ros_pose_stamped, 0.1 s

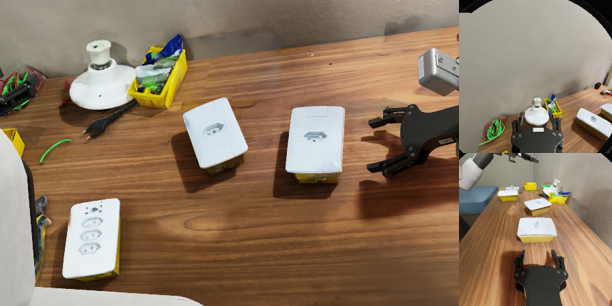R 449 -215 33, 4 88 -47, 100 -4 1, 70. L 465 319 195, 93 -26 -26, -27 -96 1, 70. Camera -3 -202 704, 53 26 -81, 14 -97 -22
right_pose: {position: {x: 0.4494, y: -0.2148, z: 0.0326}, orientation: {x: -0.615, y: -0.597, z: -0.375, w: 0.354}}
right_gripper: {position: 0.0704}
left_pose: {position: {x: 0.4653, y: 0.3192, z: 0.1954}, orientation: {x: 0.786, y: -0.104, z: 0.603, w: 0.087}}
left_gripper: {position: 0.0704}

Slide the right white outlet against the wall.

right_pose: {position: {x: 0.4202, y: -0.2038, z: 0.0333}, orientation: {x: -0.661, y: -0.538, z: -0.406, w: 0.330}}
